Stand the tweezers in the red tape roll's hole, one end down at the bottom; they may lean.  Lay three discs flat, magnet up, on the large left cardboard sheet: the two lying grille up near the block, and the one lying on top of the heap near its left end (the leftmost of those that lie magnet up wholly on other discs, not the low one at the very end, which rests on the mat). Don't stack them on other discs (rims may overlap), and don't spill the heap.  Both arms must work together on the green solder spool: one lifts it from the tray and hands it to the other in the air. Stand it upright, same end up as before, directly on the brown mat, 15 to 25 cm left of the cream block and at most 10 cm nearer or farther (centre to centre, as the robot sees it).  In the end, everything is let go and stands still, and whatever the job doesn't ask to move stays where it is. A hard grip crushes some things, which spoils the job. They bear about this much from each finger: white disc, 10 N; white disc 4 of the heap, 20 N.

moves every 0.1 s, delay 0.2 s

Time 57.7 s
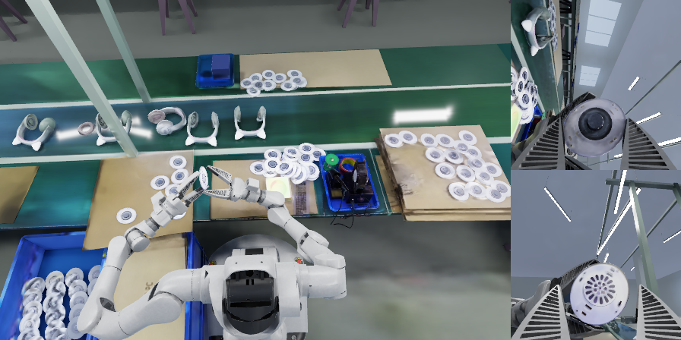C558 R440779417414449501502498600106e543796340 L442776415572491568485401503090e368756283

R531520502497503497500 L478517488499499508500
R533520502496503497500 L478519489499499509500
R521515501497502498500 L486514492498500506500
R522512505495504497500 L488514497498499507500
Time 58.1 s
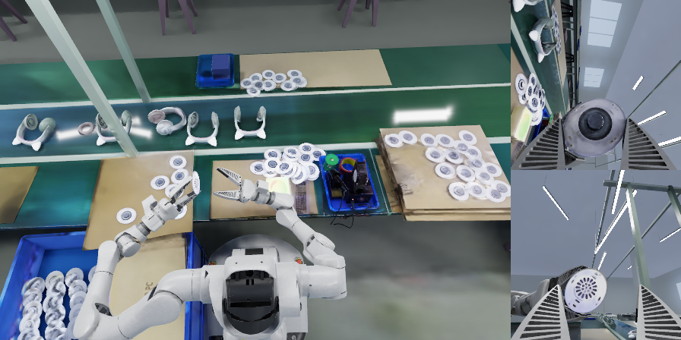C558 R451785418413451503505499600106e549798338 L434779410572497569493400503090e368753279

R528511509492507495500 L486517499499499511500
R533515508491507493500e555498477 L485519499499499512500
R533517507491507492500e553494478 L484519499499499512500
R533516509491508492500 L483521499499499513500
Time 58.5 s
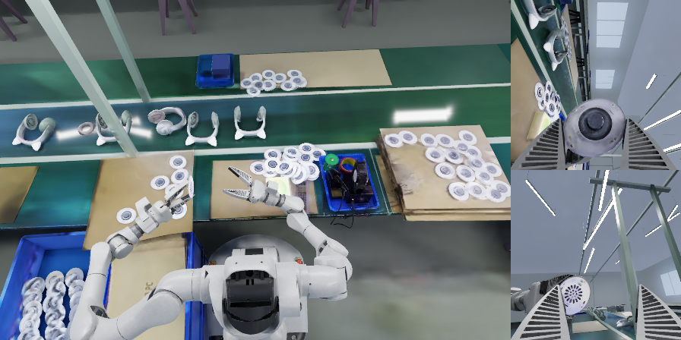C558 R462788423412455514513506599106e562799332 L428785409571507570505400504090e368751276

R529515507491507492500 L485519499498499512500
R529515506491507492496 L485519500498499512500
R531516508491507492500 L484520500499499513500
R529515507492507492500 L485517500499499512500
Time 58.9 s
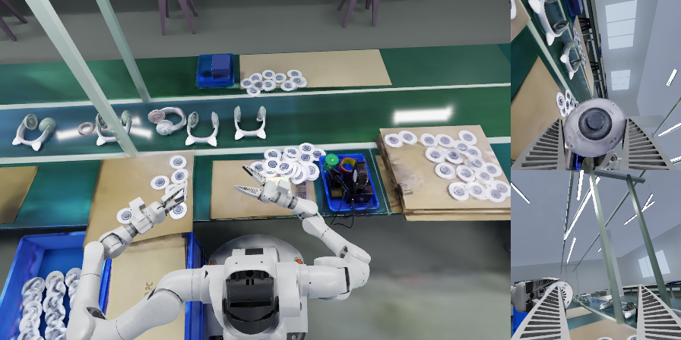C558 R475792428411466530526516595106e581795325 L421792409567520571523403506090e367748275

R530514508491508493500 L485517500499499512500
R531514509490508493500 L483519500499499513500
R529515508491507493500 L484517500499499512500
R529514508491507492500e522481485 L484517500499499512500
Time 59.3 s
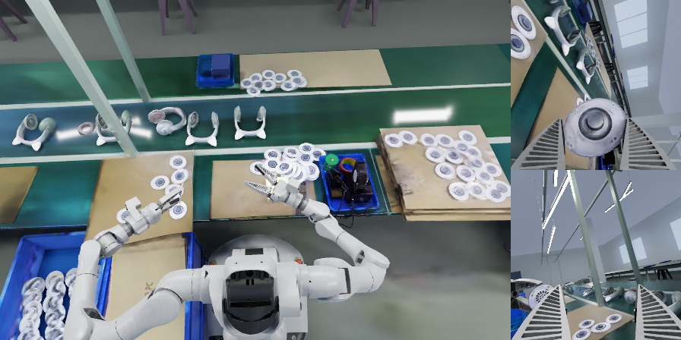C558 R488796434412479543539523589103e594788318 L415799409562533572540408508090e367746273

R532515509490508492500e522479485 L483518501500499513500
R528518505490507493500 L484516501500498512500
R528517506491507493494 L484516500499498512500
R531514509491508493494 L482518500499499513500
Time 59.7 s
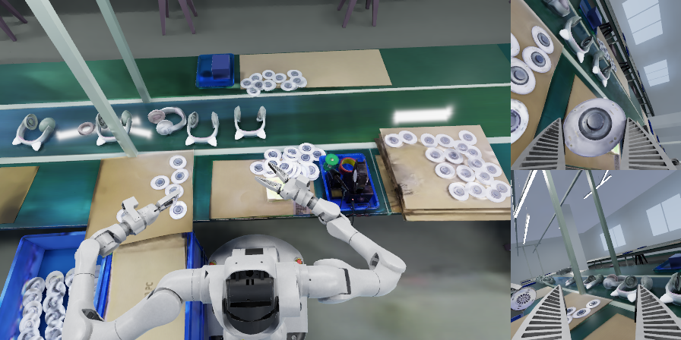C558 R501800439417493555551528581103e604779313 L408806410554543572555417509090e367745272

R529514508491507493500 L483517500499499512500
R529515507491507493500 L484516501500499512500
R531515508491508492500e512479493 L483517501500499513500
R529514507491508492500e509482493 L483515501499498512500
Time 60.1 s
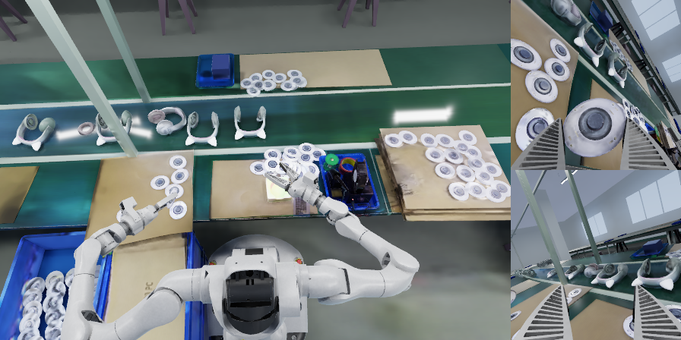C558 R514804444424507564563532571097e611769311 L401813410544553572569428511090e367744271

R527521503489507493500 L483515500499498512500
R529521505489508493500 L482517500500499513500
R529515508491507493500 L483515500500499511500
R529514507491507493495e504488499 L484516500499498511500
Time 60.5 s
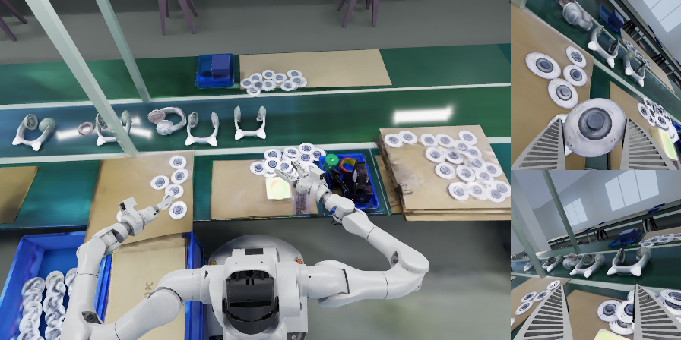C558 R527808449434522571574533559097e615761310 L394819410532561572580442513090e368743270

R532513509491508492495e502492500 L483518500499498513500
R528523502489507493500 L485516500499499512500
R528520504490507493500 L484516500499499512500
R531513509491508493500e498505505 L483518500500499513500e501505500
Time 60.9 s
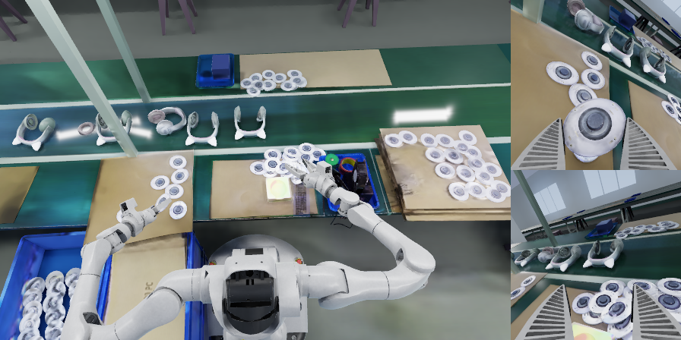C558 R540811455445537575583531546092e617756311 L387825411520566572589457515090e368743269

R529509510492508494500e495514505 L485516500500499512500e501506500
R530516507490509494500 L484514502500499511500
R531513509491509493500 L483514502500499512500
R529507511493507494500e490520516 L484513502500499512500
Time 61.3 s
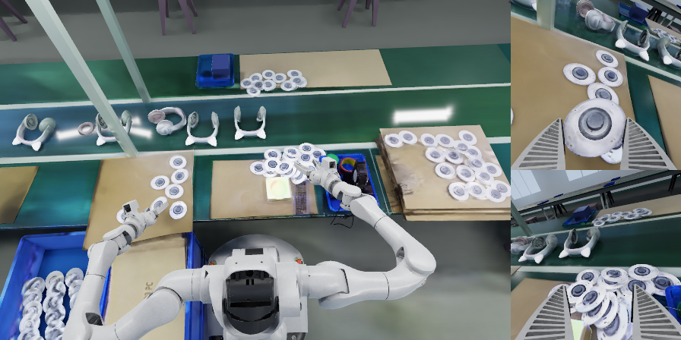C558 R553816458458551576591527532092e616757313 L380833410507569572595473517090e368744270

R530508511492507494495e487525520 L485514502500499512500
R532511512491509493495 L483516501499499513500
R528507512492508494500 L485513502499499512500
R528503514493507494500 L488514503500499509500
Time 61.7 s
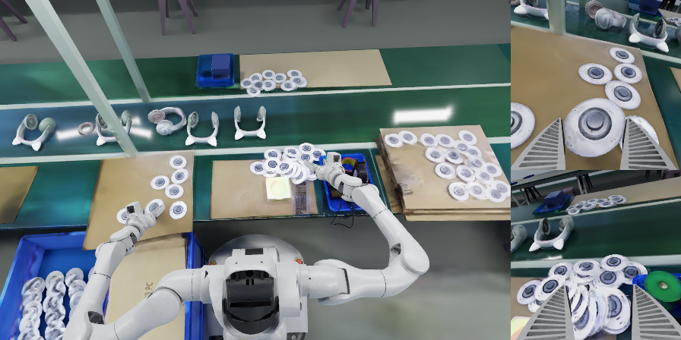C558 R566821462473563573596521517089e613763320 L372839411493570571598490519090e367745272

R530505513493508494500e484512531 L491516503501499507500
R526504512493507495500e483511530 L490515502501499506500
R513503507495504497500 L493508502500499504500
R511503506496503497500 L495505502
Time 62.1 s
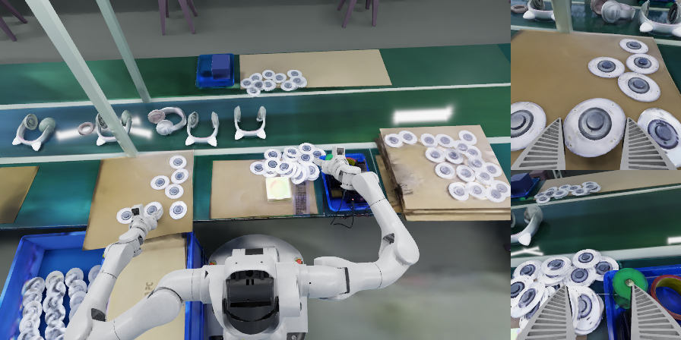C558 R579824467488572568599513504088e608767331 L368846411484569570598502520090e367746275

R513506504496503497500 L497506501
R513505504496503497500 L498506501
R511505503496503497500 L498504501
R508504503497502498500 L498503501
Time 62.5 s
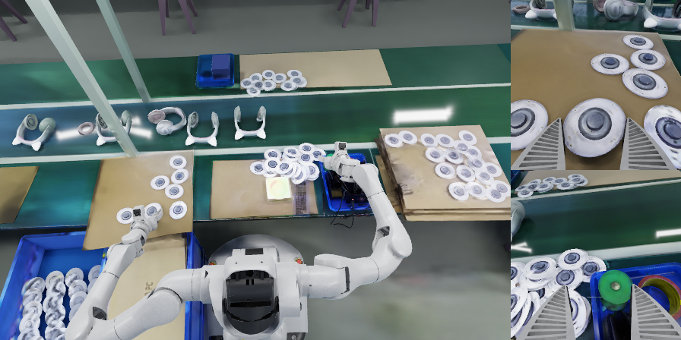C558 R585824470495576565600509498088e604768338 L367849411482569570598505521090e367747276

R505504502498502499500 L498504501
R506505500498502498500 L498503501
R504506499497501498500 L498502501
R504505499 L499502500
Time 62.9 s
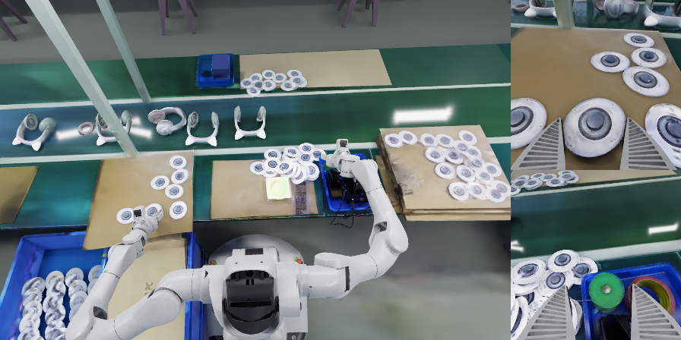C558 R589825471499578563600506494088e601768342 L367850411482569570598505521090e367748277

R504504500498501499500 L499503500
R504505500 L499503501
R502505499 L498501501500500501512
R501504498 L498500501501500501512
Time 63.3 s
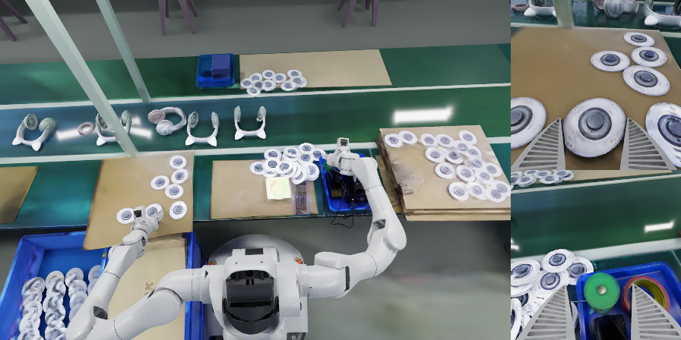C558 R590825472501579561600505492088e600768344 L367851411482569570598505521090e367748277

R501505498 L498500500500500500508
R501505497 L499502499
R501504497 L498502498
R501504498
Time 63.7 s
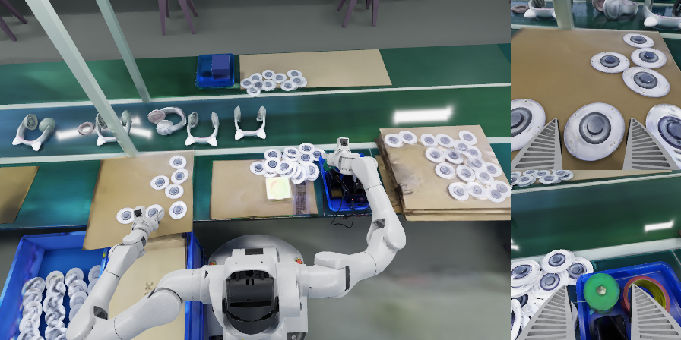C558 R590825472501579561600505492088e600768344 L367851411482569570598505520100e367748277

R501504498
R501502499
hold
hold
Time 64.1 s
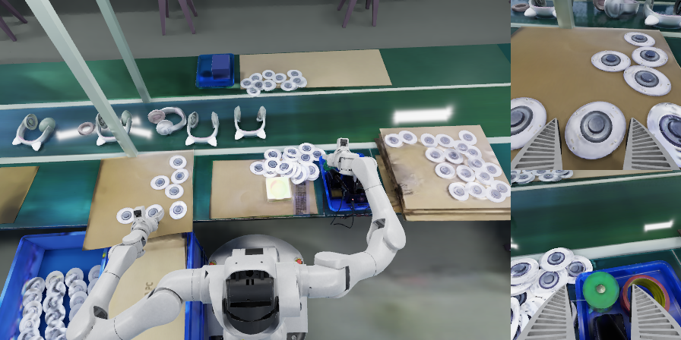C558 R591826472502580560600504492088e600768345 L367851411482569570598505520100e367748277

hold
R502508505499500499500 L500491501
R503516510 L500481501
R501517513 L503473495
R501515511 L504473489
R501513509 L505479486
R500506507 L504490490
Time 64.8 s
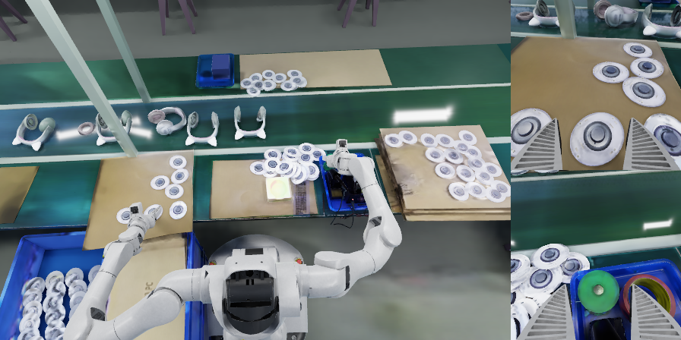C558 R592834474503581559600502493088e597769346 L366841411482568571598505521100e367745274

R499502504 L503492491
R500502503 L502489492
R500504502 L502490492
R500505501 L502492493
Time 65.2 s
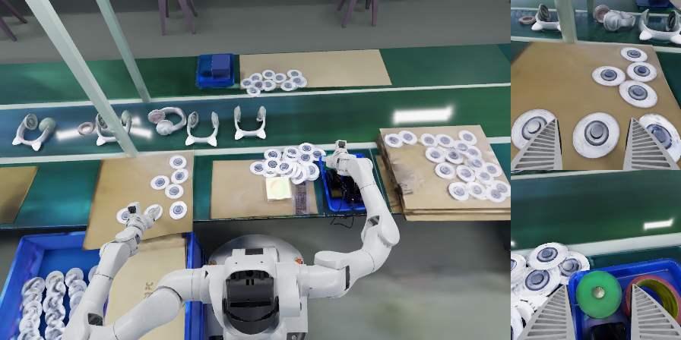C558 R592837476502580559600503492088e596770347 L367835408482569570598505520100e368743269

R499503501 L502493494
R500503501 L502495495
R500502501 L502496496
R500502501 L501496496
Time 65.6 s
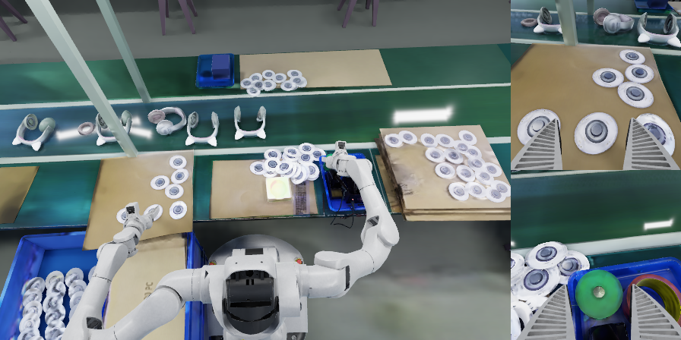C558 R592838476502580559600503492088e596770347 L367831406482569570598505520100e368742266

R500502502 L501496496
R500502501 L502496496
R499501501 L502497497
R499500502500501500495 L501499498
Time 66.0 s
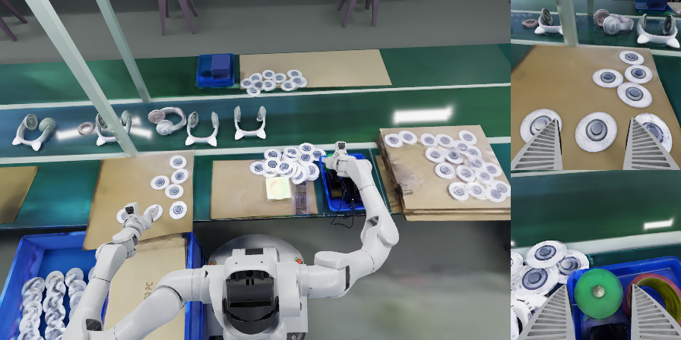C558 R592839476502580559600503492088e596771347 L368829405482569570598505520100e369742265

R499499502500501500495
R500498502500500500493
R500499501500500500493
R500499500500500500493
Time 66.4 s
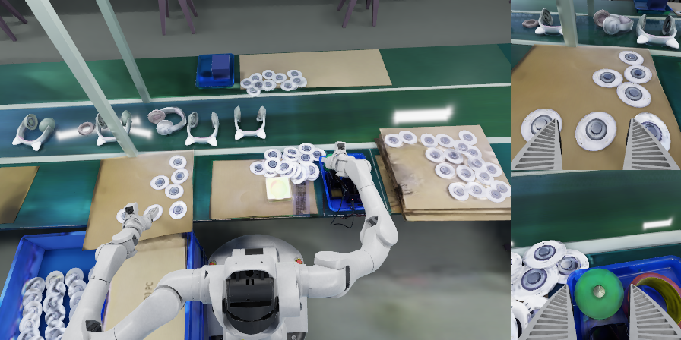C558 R592840476503581559600503492082e595771347 L368829404482569570598505520100e369741264

R501499500500500500493
R500499500500500500493
R499500500500500500493
R499500500500500500493
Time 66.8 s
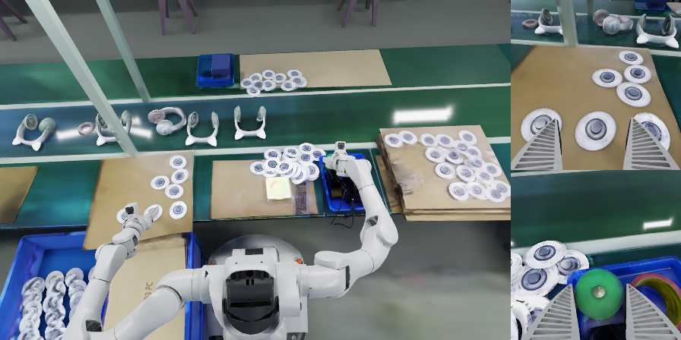C558 R592840476503581559600503492071e596771347 L368829404482569570598505520100e369741264

R499500500500500500493
R499500500500500500495
R499500500500500500507
hold
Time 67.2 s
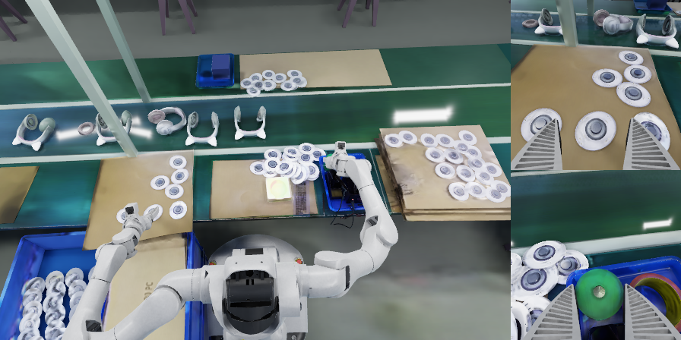C558 R592840476503581559600502492068e595771347 L368829404482569570598505520100e369741264

hold
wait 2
R500491501 L512498501502503500500
R500482502 L524497502503505500500
R501471504 L533497503503507499495
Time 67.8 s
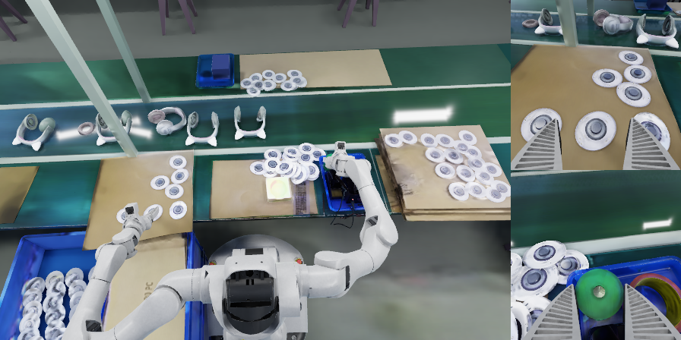C558 R592840476503581559600502492068e595770347 L369829404482569570598505520100e369741264

R502467504 L536495504503508499495
R502466504 L537495504504508499495
R502476503 L526496503503505499500
R497474501 L525496503503505498495
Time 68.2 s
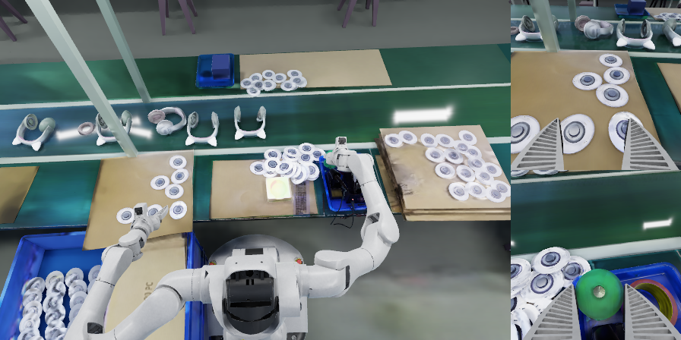C558 R592830476503581558600502492068e596768350 L381827405490566574599504510095e370742263

R493469499501499500500 L532496504503507499495
R491464500 L537495504503508499500
R495474500 L526495504503506499500
R486483495501497500500e512488496 L526496504503506499495e501506501
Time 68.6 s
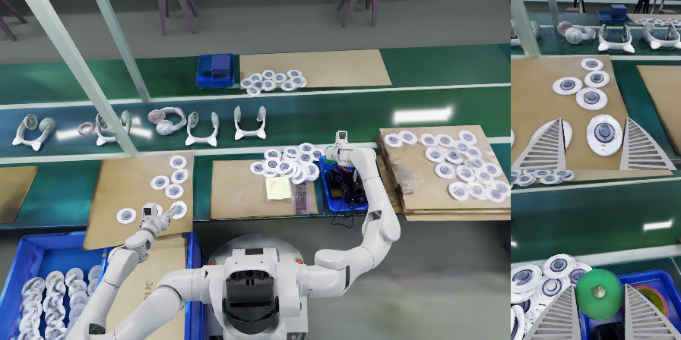C558 R589820476502581559600503493068e596765352 L393826407498563577600502502089e370742263

R474488489500494500500e516488490 L533496504503507499495
R477485488501494499500 L537492505504508499500
R485488493502496500500 L526493505504506499500
R482496490501495500500 L527494505503506499495
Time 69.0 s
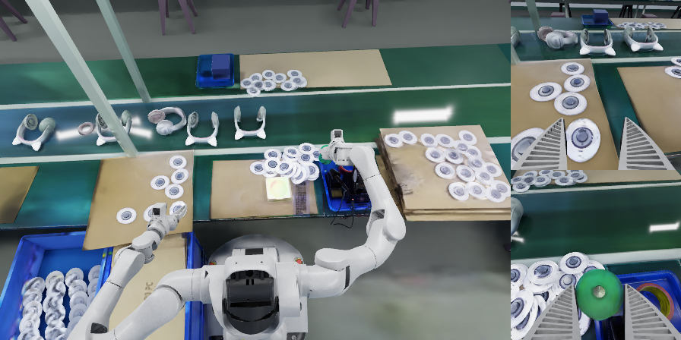C558 R581814472498581558600503499068e600761351 L405825408506561579600500493083e370744264

R474498486500494500500 L533494505504507499495
R469498484500493500500e512491490 L538492506505508499500
R481498490501495500500e512488491 L526493505503506499500
R484493493502495500500 L527492505503506499495
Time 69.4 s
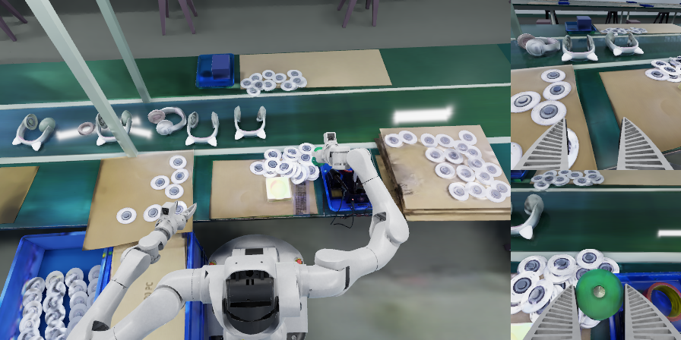C558 R571812466493581558600503508068e602760348 L417824409514557581599500484078e369745267

R476495489501494500500 L534493505504507499495
R468499484500492500500 L539492505505508499500
R480500489500495500500 L526492505504506499500
R480500488500495500500 L526492505503506499495
